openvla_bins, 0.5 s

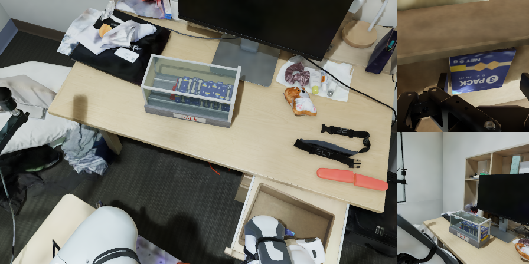R 274 340 1131, 7 -2 100, -86 -51 5, 88. Camera 1122, 0 -43 -90

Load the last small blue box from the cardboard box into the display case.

128 128 128 128 128 128 255
